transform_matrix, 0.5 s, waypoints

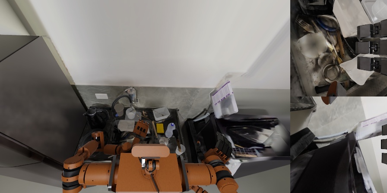R 245 -483 315, 79 -1 -61, 0 100 -3, 114, tips -129 -30 147, -227 -163 110, -205 -195 107, -176 -221 96. L 375 29 148, -23 20 -95, 86 49 -11, 57, tips -134 57 131, -152 123 128, -126 150 128, -100 172 116. Camera -120 35 1258, 68 -2 -74, 0 -100 3
right matrix: -0.611 -0.004 0.791 0.245 -0.024 1.000 -0.013 -0.483 -0.791 -0.027 -0.611 0.315; gripper: 0.114; thumb: -0.129 -0.030 0.147; index: -0.227 -0.163 0.110; middle: -0.205 -0.195 0.107; ring: -0.176 -0.221 0.096
left matrix: -0.448 0.864 -0.231 0.375 0.847 0.492 0.202 0.029 0.288 -0.105 -0.952 0.148; gripper: 0.057; thumb: -0.134 0.057 0.131; index: -0.152 0.123 0.128; middle: -0.126 0.150 0.128; ring: -0.100 0.172 0.116

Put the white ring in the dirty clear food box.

right matrix: -0.611 -0.004 0.791 0.244 -0.023 1.000 -0.013 -0.483 -0.791 -0.026 -0.611 0.315; middle: -0.204 -0.195 0.108; ring: -0.175 -0.220 0.096
left matrix: -0.767 0.597 -0.235 0.385 0.582 0.801 0.138 0.022 0.271 -0.031 -0.962 0.112; gripper: 0.063; index: -0.158 0.129 0.128; middle: -0.132 0.155 0.127; ring: -0.105 0.178 0.116
